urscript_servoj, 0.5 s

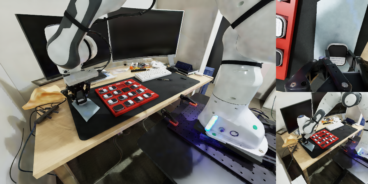R joints 34 39 -1 -101 -2 140 26, 547 364 26, 0 -1 -100, -13 99 -1, 41. Camera -3 475 368, 61 -60 -52, -70 -72 1
servoj([0.5998, 0.6801, -0.0131, -1.7714, -0.0285, 2.4496, 0.4548])
rq_move(136)

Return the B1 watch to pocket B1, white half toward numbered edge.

servoj([0.5927, 0.5189, -0.1080, -1.9430, 0.0557, 2.4540, 0.7113])
rq_move(173)
